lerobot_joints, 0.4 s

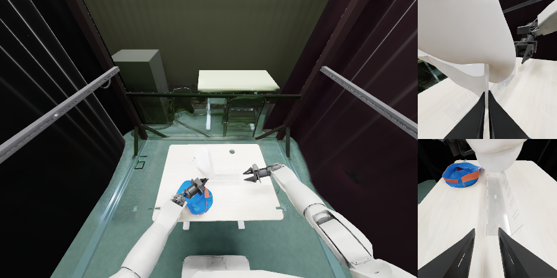R joints -24 -24 27 43 -6 26 77, 577 -194 74, 0 89 -46, 100 1 0, 39. L joints -2 21 -25 -78 7 -21 25, 536 63 128, 66 -75 -11, -75 -64 -17, 5. Torso joints -170. Base. Camera 158 59 913, 68 -1 -74, -1 -100 0
{"right_j1.pos": -24.4, "right_j2.pos": -24.4, "right_j3.pos": 27.3, "right_j4.pos": 43.0, "right_j5.pos": -5.6, "right_j6.pos": 25.9, "right_j7.pos": 76.9, "right_grip.pos": 44, "left_j1.pos": -2.4, "left_j2.pos": 21.4, "left_j3.pos": -25.0, "left_j4.pos": -78.2, "left_j5.pos": 6.8, "left_j6.pos": -21.0, "left_j7.pos": 24.8, "left_grip.pos": 5, "t1.pos": -170.0, "forward.pos": 0.0, "left.pos": 0.0, "turn_left.pos": 0.0}

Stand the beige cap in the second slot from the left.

{"right_j1.pos": -24.4, "right_j2.pos": -24.4, "right_j3.pos": 27.3, "right_j4.pos": 43.0, "right_j5.pos": -5.6, "right_j6.pos": 25.9, "right_j7.pos": 76.9, "right_grip.pos": 45, "left_j1.pos": -2.4, "left_j2.pos": 21.6, "left_j3.pos": -24.5, "left_j4.pos": -77.5, "left_j5.pos": 7.3, "left_j6.pos": -21.4, "left_j7.pos": 25.3, "left_grip.pos": 0, "t1.pos": -170.0, "forward.pos": -0.1, "left.pos": -0.2, "turn_left.pos": 0.0}
